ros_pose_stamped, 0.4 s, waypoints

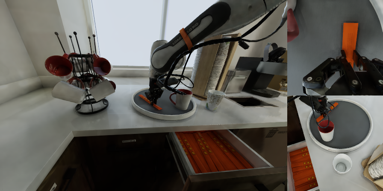R 666 133 41, 2 0 -100, -1 100 0, 20. Camera 268 490 336, 74 -52 -42, -56 -83 3
pose: {position: {x: 0.6663, y: 0.1325, z: 0.0415}, orientation: {x: -0.007, y: 1.000, z: 0.001, w: 0.010}}
gripper: {position: 0.0199}

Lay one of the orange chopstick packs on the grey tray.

gripper: {position: 0.0308}
